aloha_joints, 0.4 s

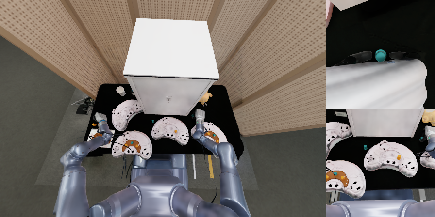R joints 48 -104 14 -46 -18 44 -32, 513 -328 16, 12 32 -94, 93 -36 0, 33, tips 5 99 112, -7 129 139, -14 88 86, -30 82 72, -47 87 67. L joints -49 -98 6 -46 -14 47 88, 425 539 37, -35 55 -76, 91 39 -14, 63, tips -14 97 127, -7 147 141, 8 84 88, 24 83 75, 41 91 65. Camera 222 -24 901, 37 -1 -93, 0 -100 2
[-0.853, -1.707, 0.103, -0.810, -0.240, 0.820, 1.531, 0.67, -0.014, 0.097, 0.127, -0.007, 0.147, 0.141, 0.008, 0.084, 0.088, 0.024, 0.083, 0.075, 0.041, 0.091, 0.065, 0.845, -1.822, 0.237, -0.802, -0.311, 0.770, -0.554, 0.34, 0.005, 0.099, 0.112, -0.007, 0.129, 0.139, -0.014, 0.088, 0.086, -0.030, 0.082, 0.072, -0.047, 0.087, 0.067]

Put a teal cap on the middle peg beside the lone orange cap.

[-0.850, -1.707, 0.104, -0.811, -0.241, 0.818, 1.531, 0.70, -0.014, 0.097, 0.127, -0.007, 0.147, 0.141, 0.008, 0.084, 0.088, 0.024, 0.083, 0.075, 0.041, 0.091, 0.065, 0.845, -1.822, 0.237, -0.802, -0.311, 0.770, -0.554, 0.35, 0.005, 0.100, 0.111, -0.007, 0.129, 0.139, -0.014, 0.088, 0.086, -0.030, 0.082, 0.072, -0.047, 0.087, 0.067]
